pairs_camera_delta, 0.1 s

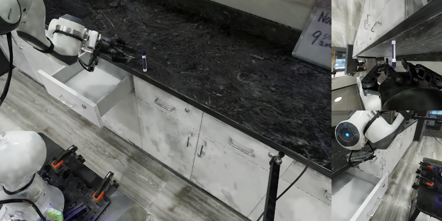R -137 -241 1099, 91 24 34, -3 -78 63, 51. Camera 790, 0 -63 -77

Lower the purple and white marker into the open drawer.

position x=+16 y=+5 z=+12 rotation rx=+0.0 ry=+0.0 rz=+0.1 grip=-1
